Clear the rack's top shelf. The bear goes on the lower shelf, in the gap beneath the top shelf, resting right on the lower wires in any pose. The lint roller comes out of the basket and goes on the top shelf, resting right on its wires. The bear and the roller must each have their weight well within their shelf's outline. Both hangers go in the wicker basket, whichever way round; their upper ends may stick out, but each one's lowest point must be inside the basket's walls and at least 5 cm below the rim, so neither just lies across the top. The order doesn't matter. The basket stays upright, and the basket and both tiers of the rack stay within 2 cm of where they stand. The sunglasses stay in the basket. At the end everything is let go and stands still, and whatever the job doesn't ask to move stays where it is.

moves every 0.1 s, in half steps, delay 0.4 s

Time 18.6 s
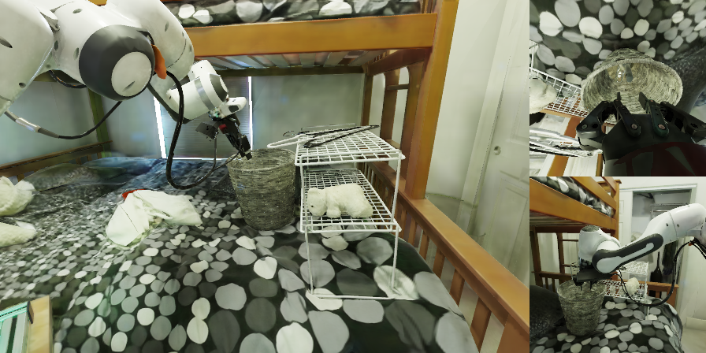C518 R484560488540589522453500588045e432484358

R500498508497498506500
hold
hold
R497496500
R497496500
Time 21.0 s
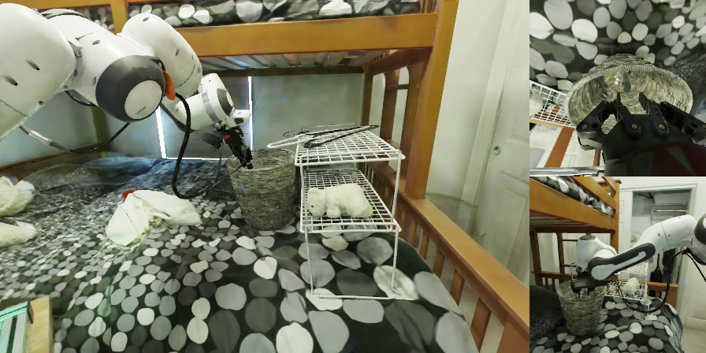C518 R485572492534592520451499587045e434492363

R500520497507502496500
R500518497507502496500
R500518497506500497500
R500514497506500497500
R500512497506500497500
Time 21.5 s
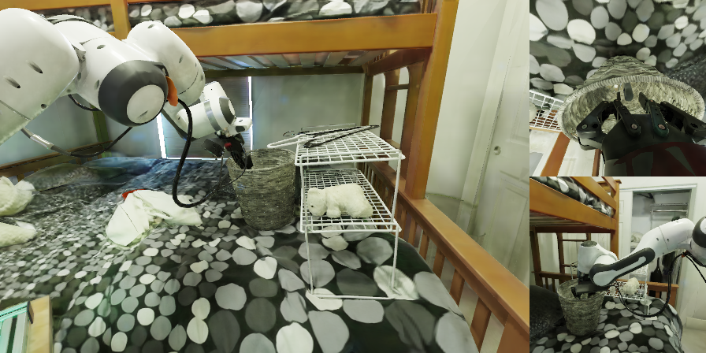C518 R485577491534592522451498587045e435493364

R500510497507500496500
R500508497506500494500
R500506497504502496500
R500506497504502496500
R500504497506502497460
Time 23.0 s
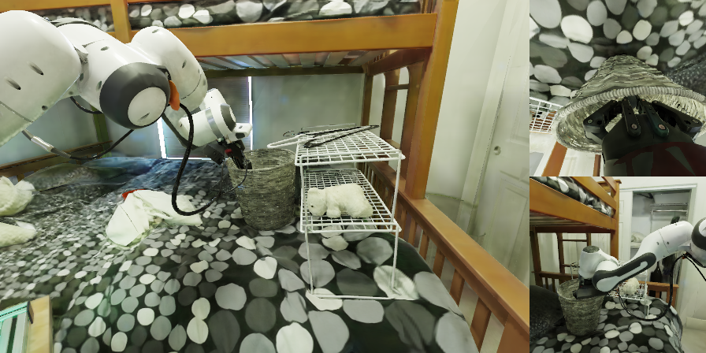C518 R486581491535590524451496587018e436494363

hold
hold
hold
hold
hold
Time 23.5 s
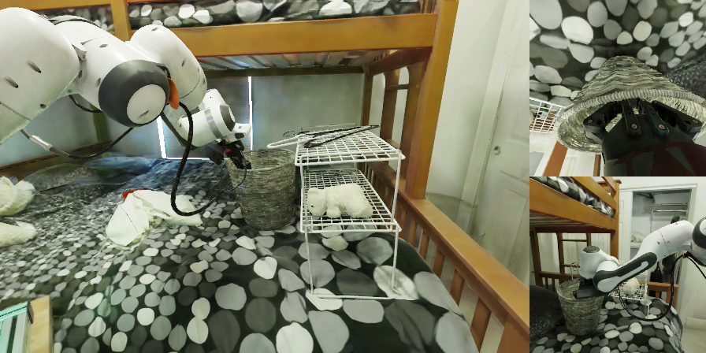C518 R485581491535590524451496587018e436493363

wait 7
R501456499
R501414496
R499370490500500497490
R497346483499498493490
R492338475501496484490
R486344466504494476490
R482352456507494470490
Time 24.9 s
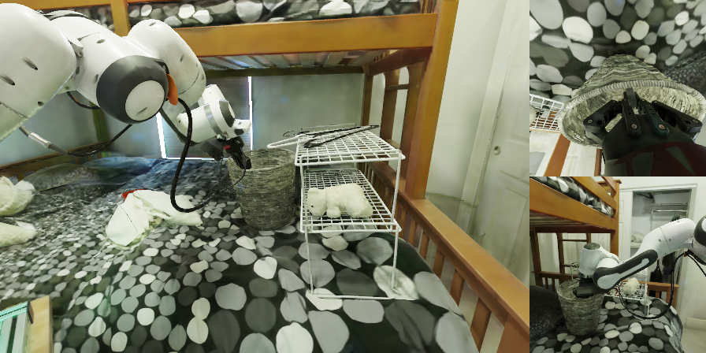C518 R485578491535590525452495587018e436492362

R480358449509496466490
R479358442511498466490
R480358438511500466490
R479356431509504472490
R478356429507508476490
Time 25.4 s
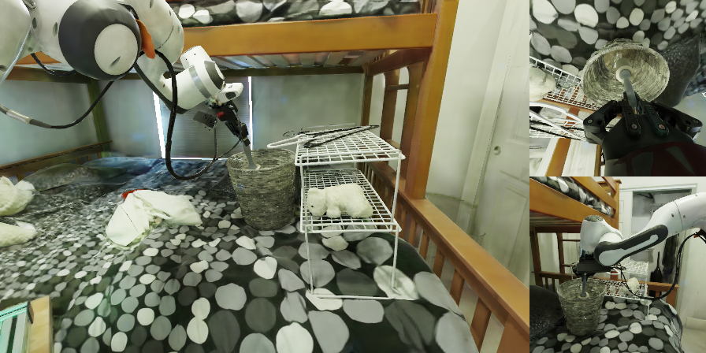C518 R484547490544585529450496587018e429477355

R476358425506510483490
R473360422504510490490
R492372415501508493490
R510384411499504496490
R530410414
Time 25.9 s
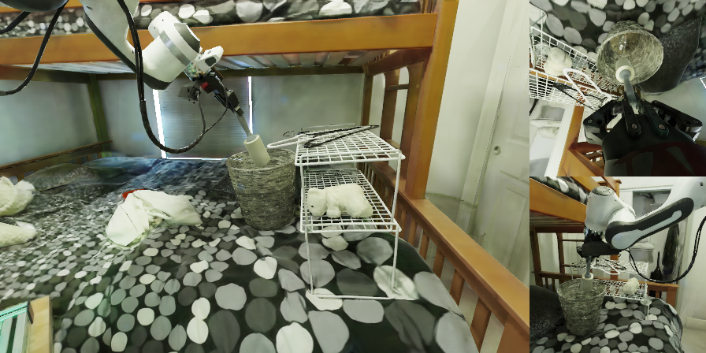C518 R479517480559573534451499587018e413460343

R544430420496496499490
R555448428496492499490
R564458437497488500490
R571466441497486500490
R574470444500486500490
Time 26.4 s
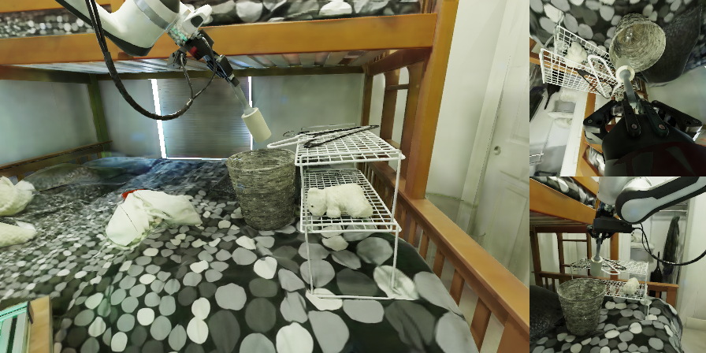C518 R479494466563571532456498590018e399452333

R575472448500484500490
R577474449500484500490
R575474451500484500490
R577474452500484500490
R577476452500482500490
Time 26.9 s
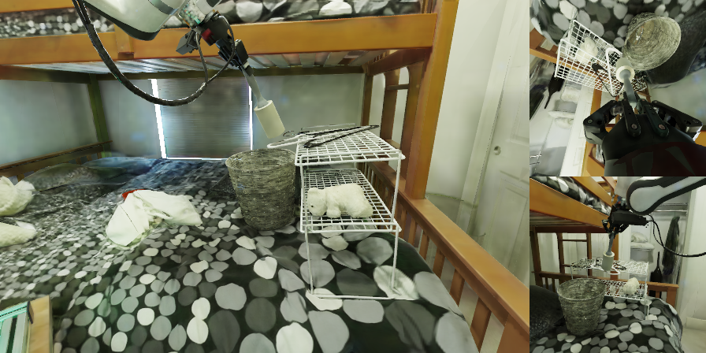C518 R490489454561573532454500589018e394450328

R578474454500482500490
R581472456499484501490
R582470461499488501490
R585470463497490503490
R586476468496492507490
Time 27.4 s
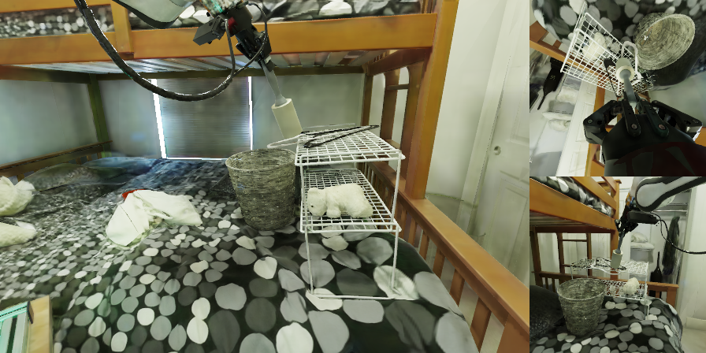C518 R506487441556575534448499585018e395450326

R592480471496494510490
R596482472494496511490
R599484475494500511490
R602484475493504513490
R606484473491506514490
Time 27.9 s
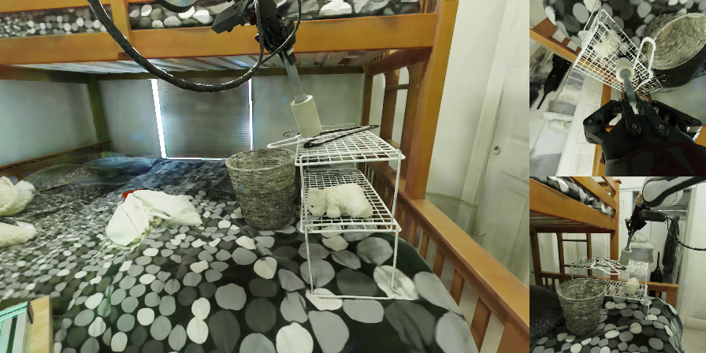C518 R518484430554577533446501584018e398450325

R609486471490510513490
R613494472490510513490
R609504479490510510490
R589508493494508506490
R575520504497506503490
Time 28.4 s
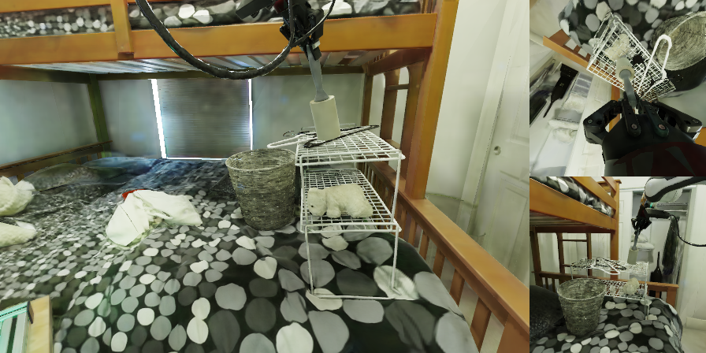C518 R533483419548584525451501587018e411454327

R562526509499504501490
R552528507499504501490
R547524504
R540522506
R534520506
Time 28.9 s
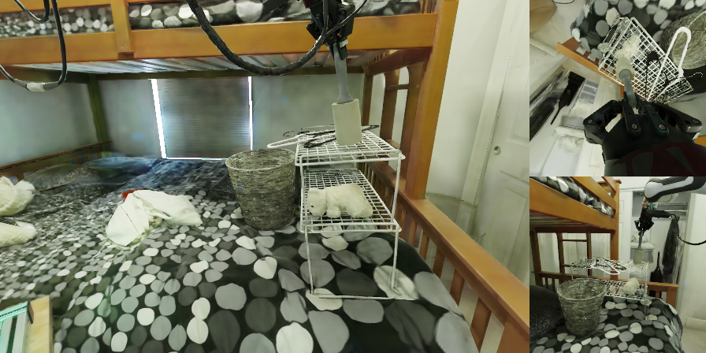C518 R546485413544588518456503590018e424461331

R530518507
R531516509
R531518509
R531518509
R530514510
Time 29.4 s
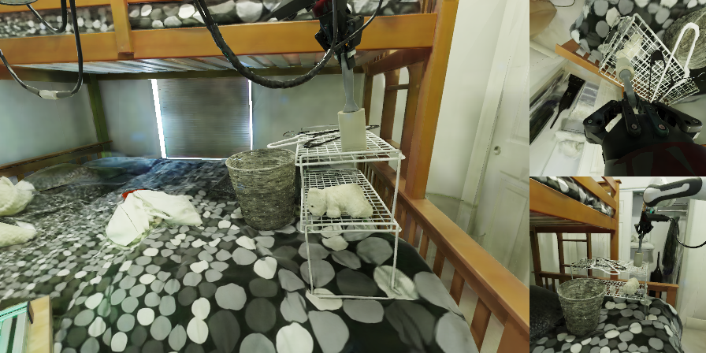C518 R550489412542589518457502590018e428464332

R528510509499500493490
R525508509499500493490
R525508509499500493490
R525508509
R525508509
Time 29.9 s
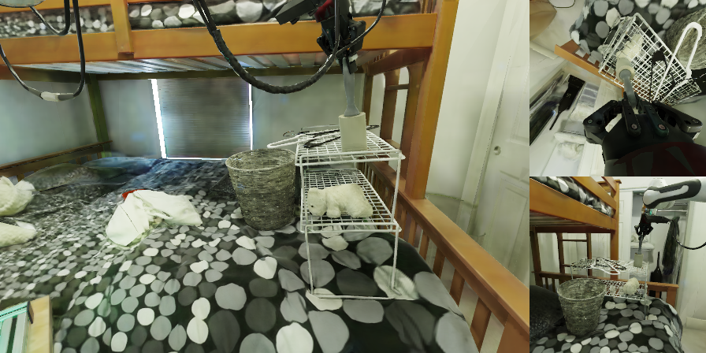C518 R550492412541590517457502590018e429464332

R521508507
R517508506
R513510504
R510510501
R506510500
R503510500
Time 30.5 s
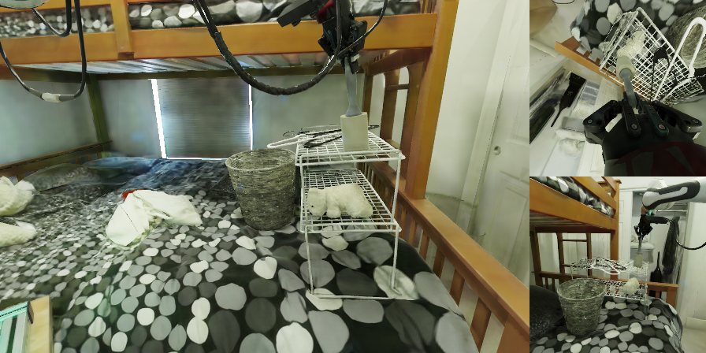C518 R552491413544588517457504590018e430465333

R500510500
R499510499
R499510499
R499508499499500504536
R499508499499500504536
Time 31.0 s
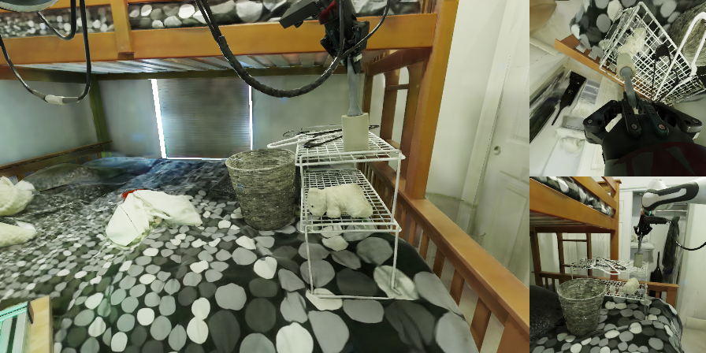C518 R554491413545588517457504590018e430466333

R499508499499500504536
R496498499500500503526
R493486499500500500516
R490480496500500500506
R473448490
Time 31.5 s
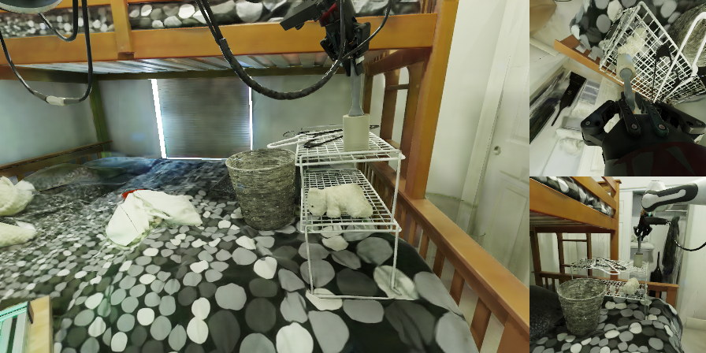C518 R554493413544588517458504590033e431466333

R458420483
R436414487
R421422491500498497500
R414470507503496494495
R414520518504496496495
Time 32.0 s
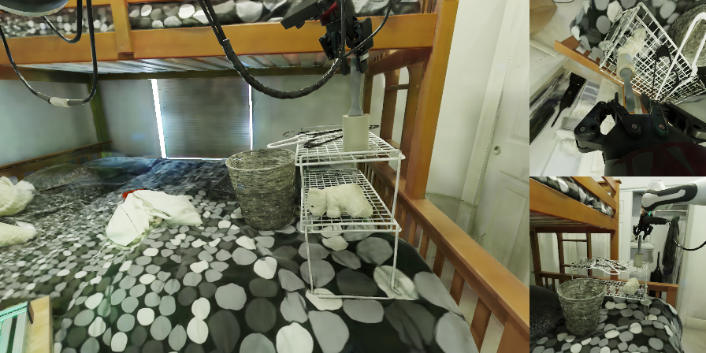C518 R554491413544588516458504591054e431466334

R416560521504498496493
R421582520503498494500
R422586515504498493494
R421586514504498493500
R421582511506500492500
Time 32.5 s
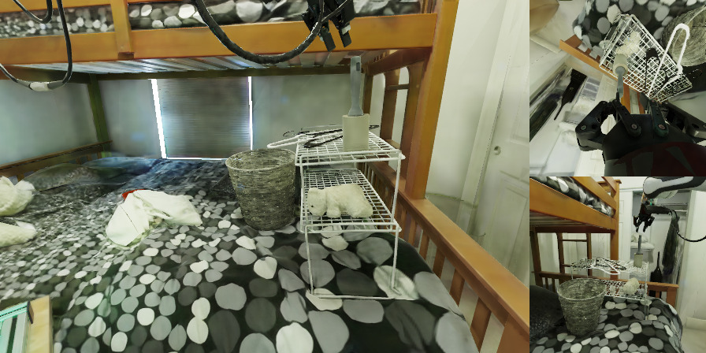C518 R543479415547587517457505590049e422460332

R421580511504500490500
R425580513504500490500
R429580514503500489500
R436580515503500489495
R441580520503498489495
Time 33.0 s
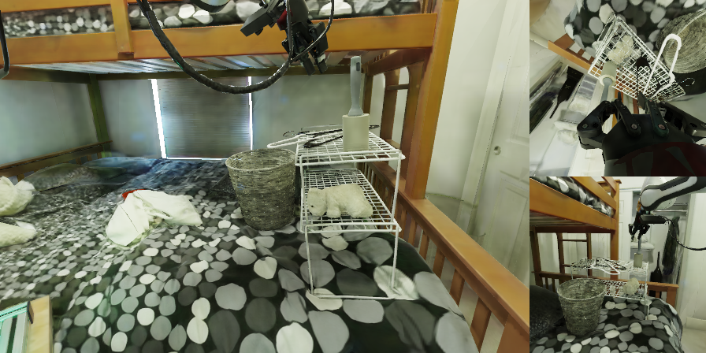C518 R533492422550584520455506589043e412454329

R445580521504498487495
R448580524504498487500
R449578525504498487500
R449578528503498489500
R450578532504498490500
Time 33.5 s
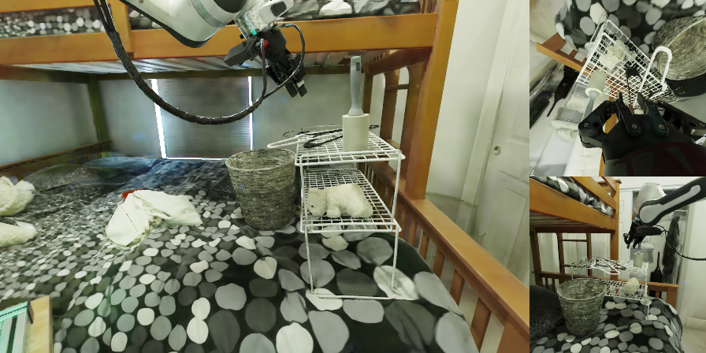C518 R523505429554581523454506588038e406452328

R455578537506498492500
R467562527506498494500
R472558525506496497500
R477552523506496497500
R476550521504496496500
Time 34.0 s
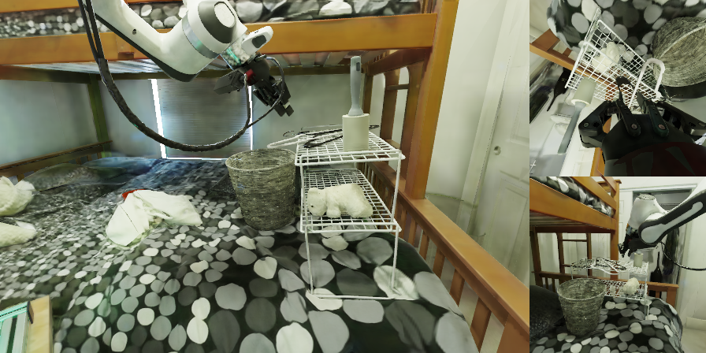C518 R516518436560576523454510588037e405452329

R477546517506496497500
R479542515504496499500
R480536511
R483532508504498499500
R483530508
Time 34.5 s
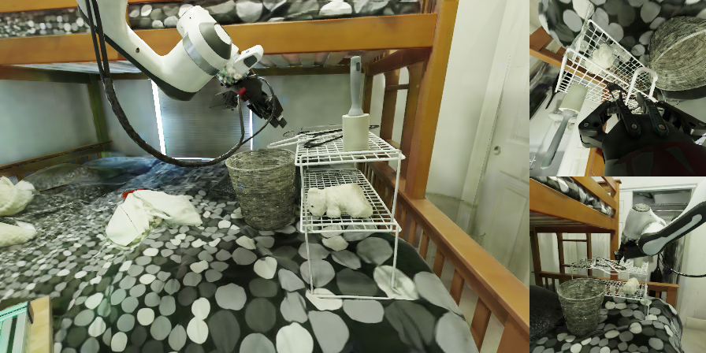C518 R512525442563574525453511588037e408453331

R483530508
R483530508
R484528507506496500500
R487524504504496501500
R489520500
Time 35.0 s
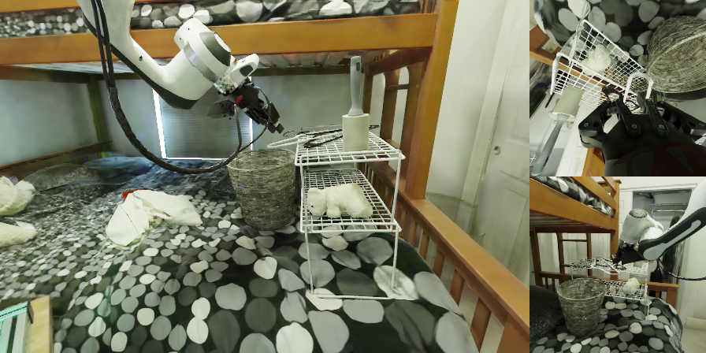C518 R510530445564572525453511588037e409455333

R487516499
R487514499
R487514499
R489514497
R490514496
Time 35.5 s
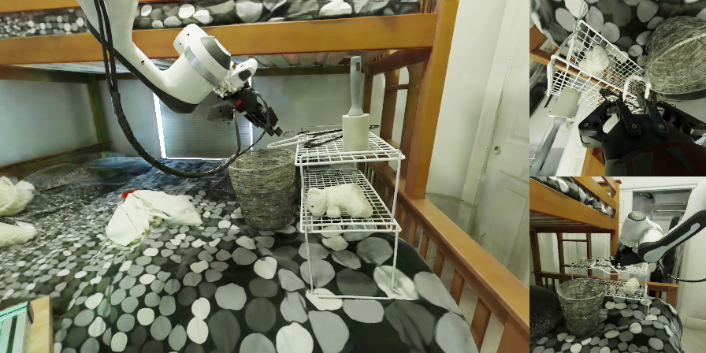C518 R510532446565572525453511588037e410455333

R492512494
R494506494
R496500496
R499496496
R499494496
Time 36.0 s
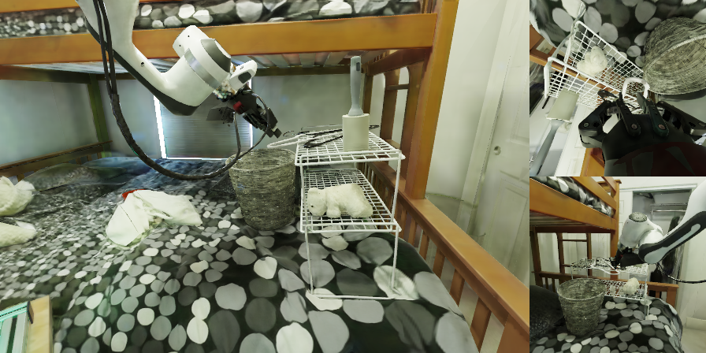C518 R509533446564572527452510587037e410455333

R500494494
R500494494
R500496494
R500498497
hold
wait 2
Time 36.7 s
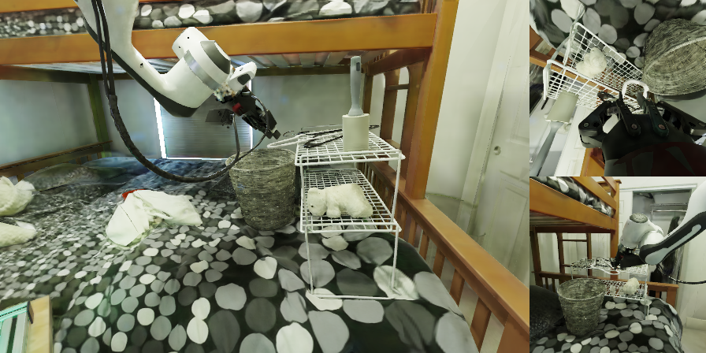C518 R508534446563572528452509587037e410455333

R517516506
R530528510
R531530511
R535536521
R538534530
R538530533
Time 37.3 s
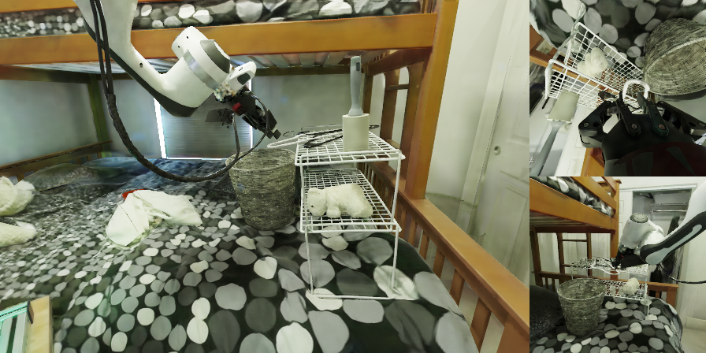C518 R508534446564572527452510587037e410455333

R537528534
R534524534
R530520533
R527518533
R524516533
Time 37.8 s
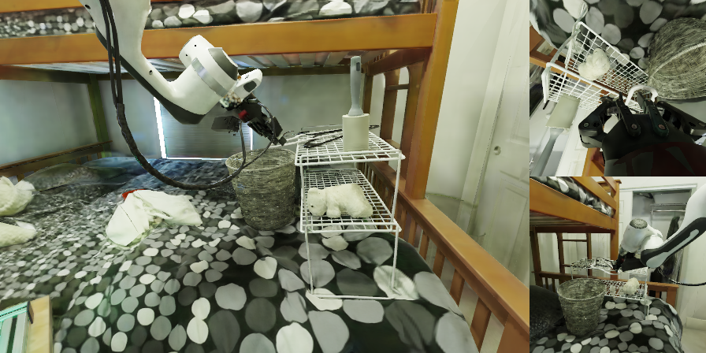C518 R512539444564572526453511587037e413456334

R523516531501498501500
R521514530
R518512530
R517512528
R515510527
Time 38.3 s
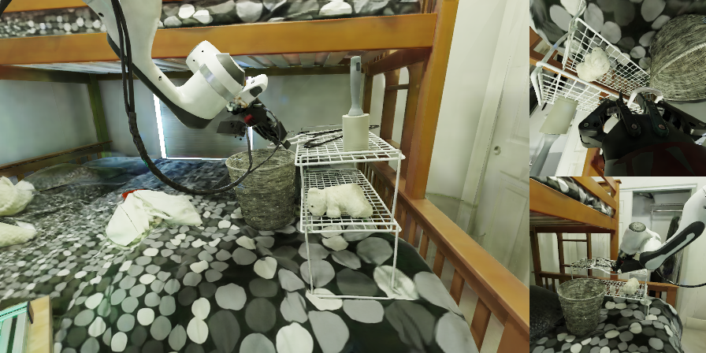C518 R516542446564572526453510587037e417459336

R514510525
R513508524500498500463
R513508524500498500463
R513508524500498500467
R513508524500498500477
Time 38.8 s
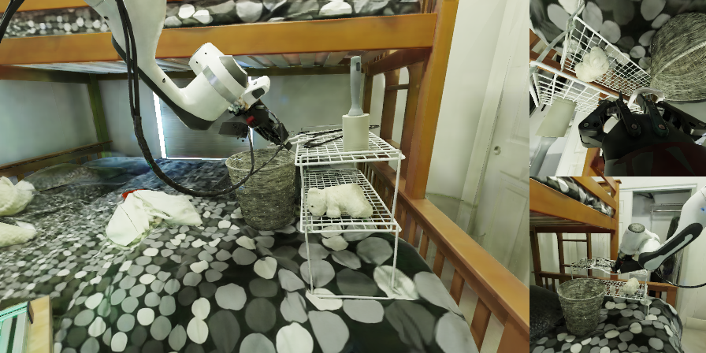C518 R517543446564572526453510588037e418460337

R511508520500500500488
R508508514500500500488
R507506507497500500488
R501504501
hold
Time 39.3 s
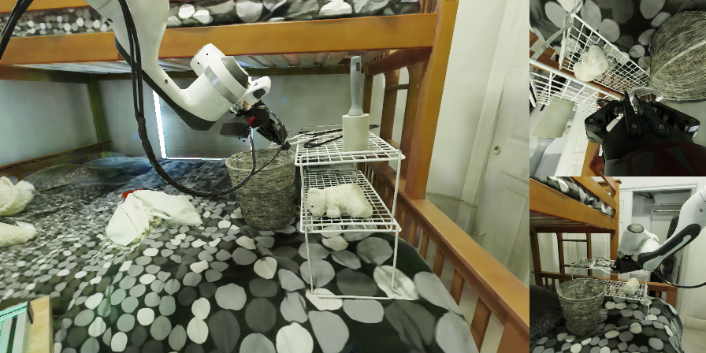C518 R518543448564572527452509587013e419460337

R499500496
R497500494
R497500494
R497500494
R497500494
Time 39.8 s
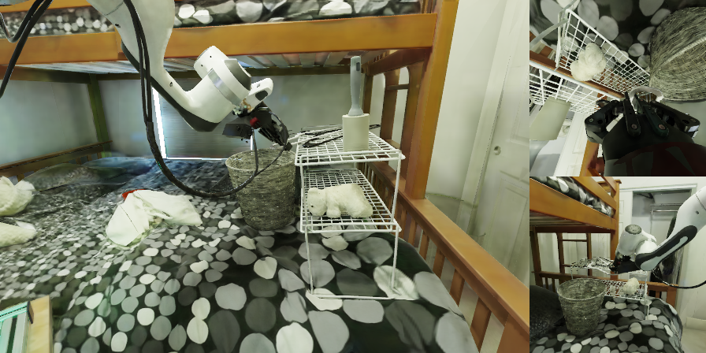C518 R519544450564572527452509587012e421462339

R497500497
R497500497
R497500497
R497500497
R497500497
R497498497
R497498497
R497498497
R497498497
R497498497
R497498497
R497498497
R497498497
R480466494503498506490
R463434491504494510490
R445420484507488513490
R434418479507484516490
R425428473508482517490
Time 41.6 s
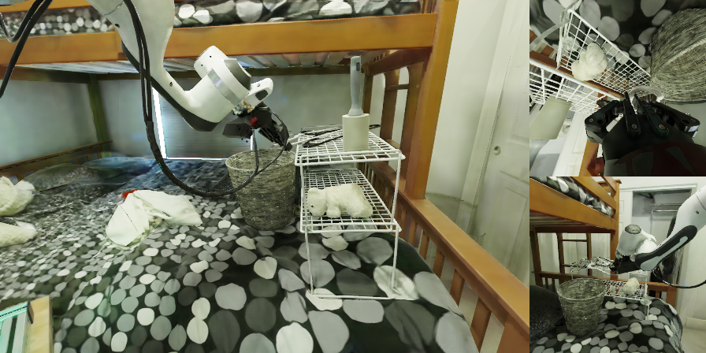C518 R519544450563573526452510587012e420461338

R424436471510480518490
R425440473511480520490
R428440473513482518490
R429438474510482518490
R431438473507484518490
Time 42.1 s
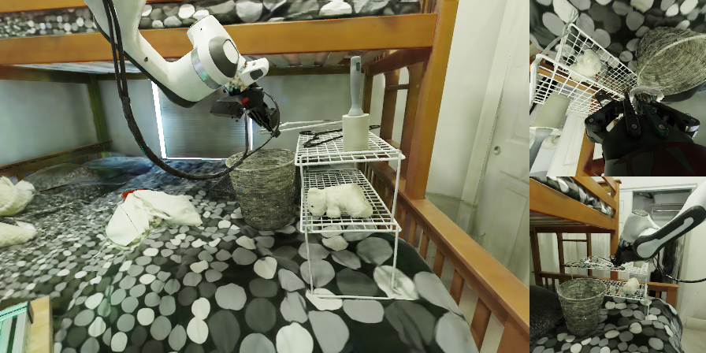C518 R508532448551579533445500583012e412456333

R429436474504484521490
R431434476504484524490
R431436479501484527490
R435434480500482528490
R438434486498482533490
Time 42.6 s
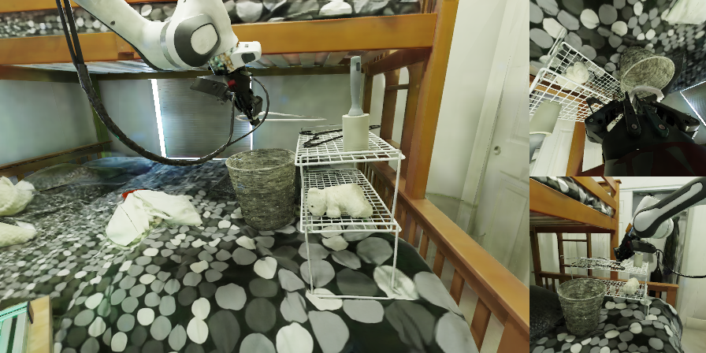C518 R494524445533584543437486576012e399451328

R441434491497484537490
R451450498496488541490
R459466507493492544490
R484500518493500547490
R504530530490508549490
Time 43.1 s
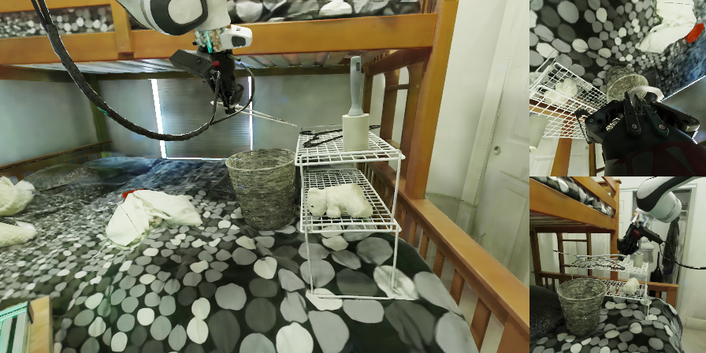C518 R475515440507590544432472568012e389449325

R528556540490514547490
R544572547490518544490
R554576551489518537490
R556578551489518531490
R559576554487516524490
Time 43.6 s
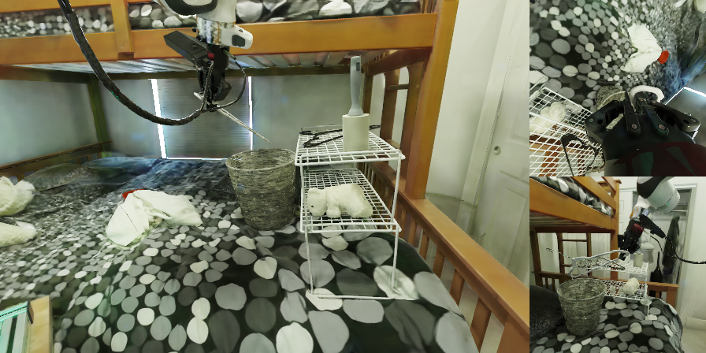C518 R463514438480591537438459567012e395450326

R559576554486514520490
R561576555484512516490
R561574555486510511490
R558554544489510506490
R555550541490510504490
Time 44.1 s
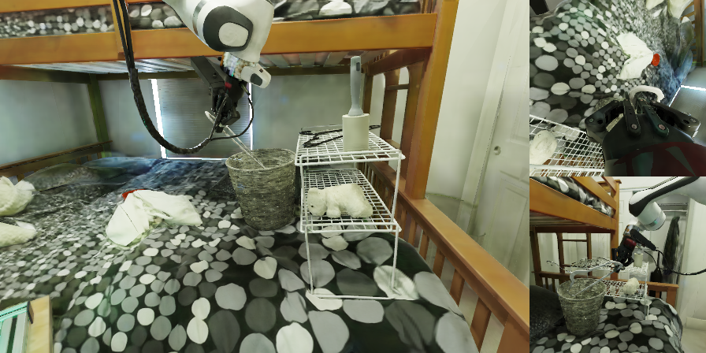C518 R466530445461586534453450573012e413456332

R555544536489508503490
R552542533489508500490
R551540531490508499490
R549538527490508499490
R548534526492508497490
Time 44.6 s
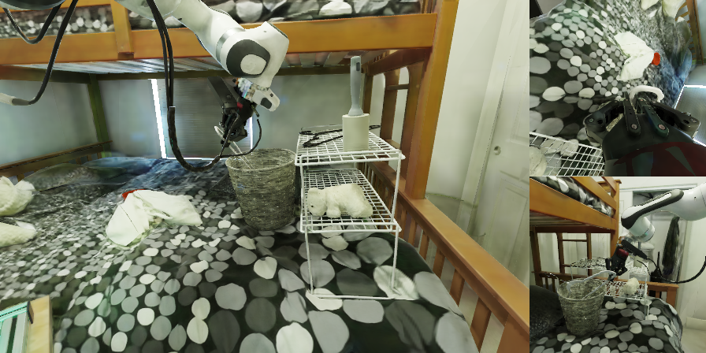C518 R469541452454584531458449576012e426464338

R545530526492508497490
R544530524492508497490
R544530524493508496490
R544530524493508496490
R542530523493508496490
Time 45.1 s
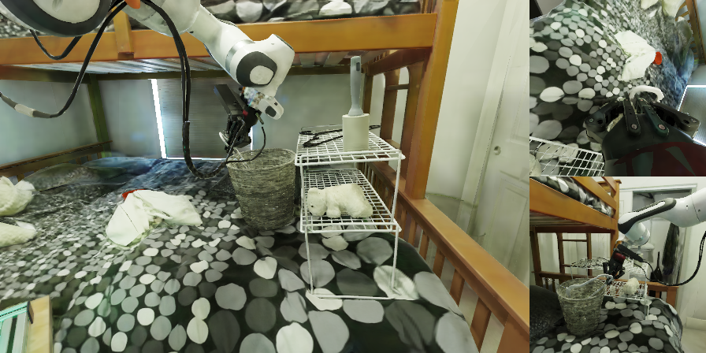C518 R471546455452583528459451577012e430470342

R542524520493508496490
R540520517494508494490
R540518514494508494490
R538516513494506494490
R538516513494506494490
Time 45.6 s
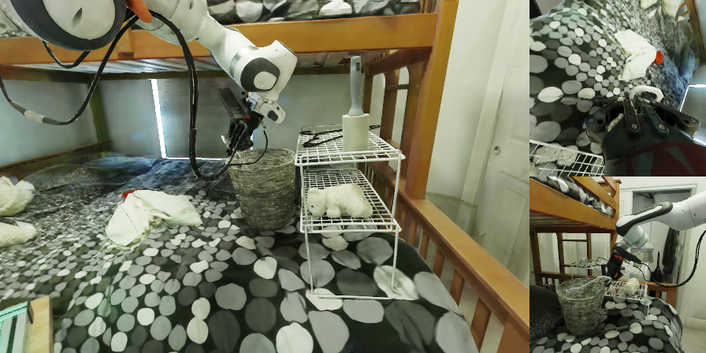C518 R472549457451583527460451578012e433473344

R538516513494508494490
R532512513497506494490
R525506509499506496490
R517498506
R510494504
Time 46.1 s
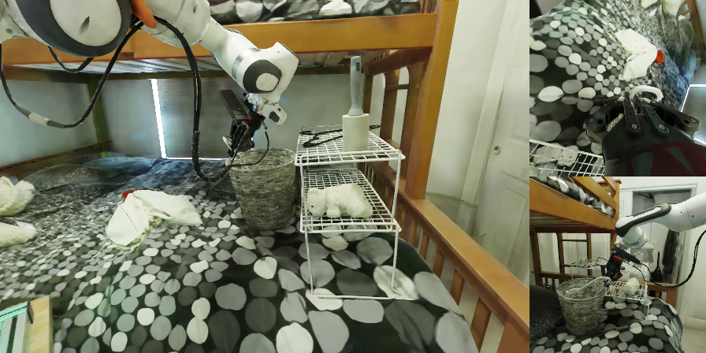C518 R473550458451583526460452578012e434474345

R504494501
R501496501
hold
hold
hold
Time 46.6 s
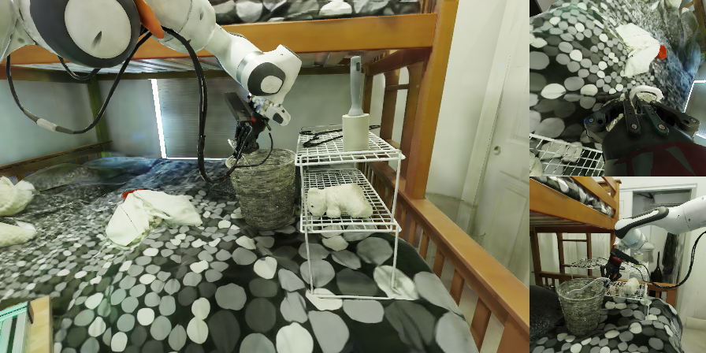C518 R477552459453584526462454580012e435477347

R499498499501500499524
R499498499501500499524
R499498499501500499524
R494498494499498501514
R514466480499498499500
R537432469499498496500
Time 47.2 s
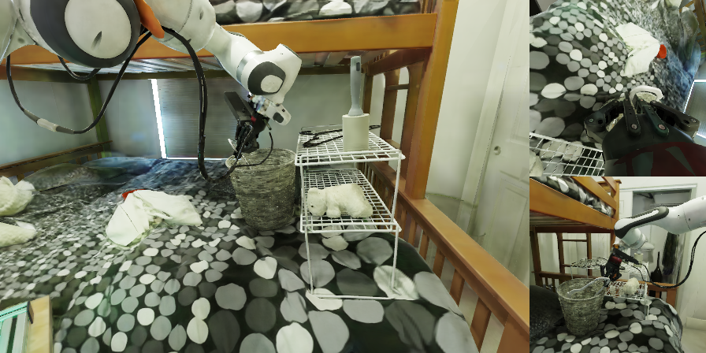C518 R477552459454585527462454580017e435477347

R557416458500498486500
R567416451500498477500
R569432448503498466495
R569446448503496458495
R571458449506496452494
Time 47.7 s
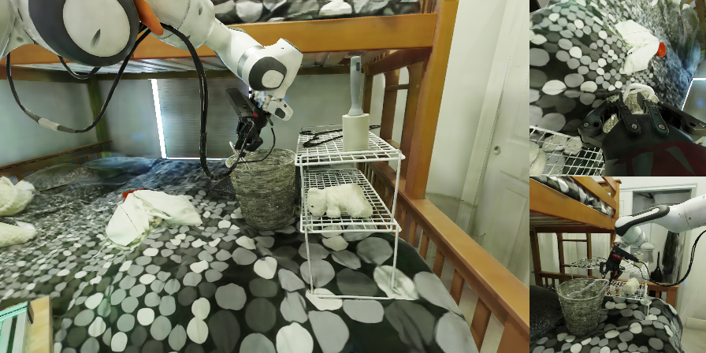C518 R481547459456585528461454580037e435476346

R569468448504498448500
R568476446504498448500
R568482444503498446500
R569492445503498446500
R571498446502498448500
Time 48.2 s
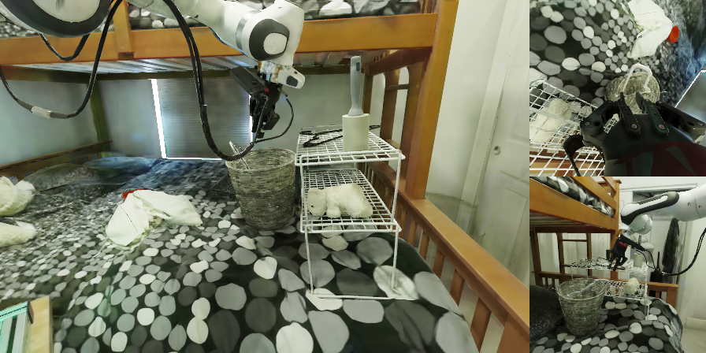C518 R496533454478592533451460578030e430469342

R574508449503498449500
R577516455503498449500
R579524458504498448500
R578528462503498449500
R550526470500498463500
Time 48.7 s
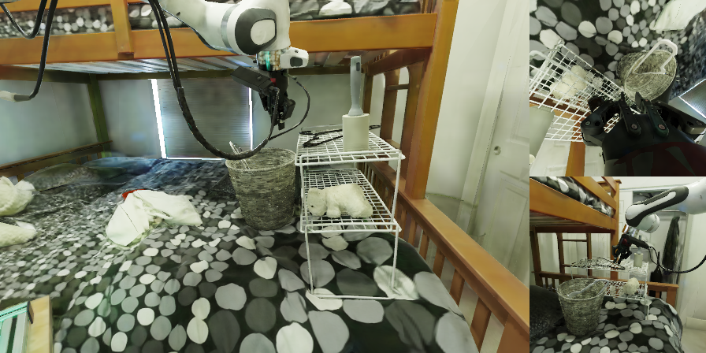C518 R511527449509592538441474577029e422462337

R543524475500498469500
R538518482500500472500
R538518485501500473500
R530520487500502480500
R527524490501502484500
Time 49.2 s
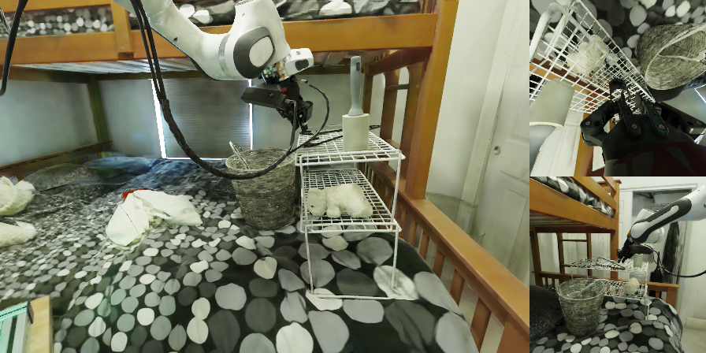C518 R527528444538582542436491576029e420460335

R524524496501502487500
R523524497503502489500
R521524499501500490500
R520524497501500493500
R520524497501502493500
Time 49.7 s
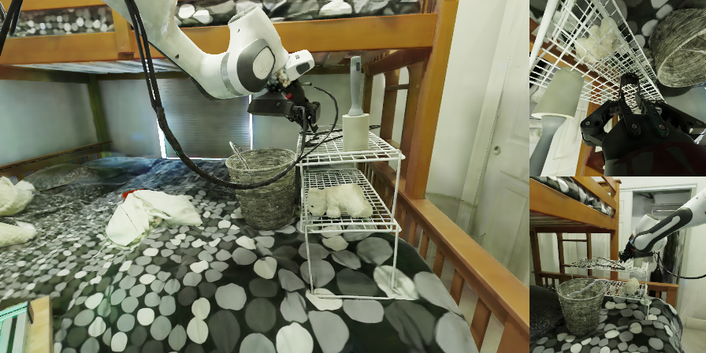C518 R535529442552573543435502576029e421460335

R520524497501502493500
R514524500
R507522501
R504520501
R503520500
